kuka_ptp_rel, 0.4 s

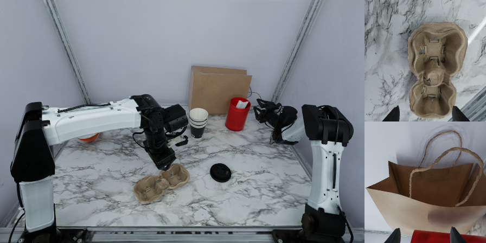R joints -9 135 71 70 -31 92, 590 -402 130, 92 37 8, 8 2 -100, 52. L joints -58 111 100 -74 -1 -3, 205 69 140, 8 -7 -99, -82 -57 -3, 57. Camera -176 7 647, 77 -1 -64, 0 -100 2

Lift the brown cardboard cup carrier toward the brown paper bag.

R: PTP_REL {A1 0.18, A2 6.13, A3 7.16, A4 2.22, A5 1.15, A6 6.28}
R: GRIP(43.3)
L: PTP_REL {A1 -0.70, A2 2.19, A3 2.69, A4 -1.86, A5 0.59, A6 0.74}
L: GRIP(47.7)
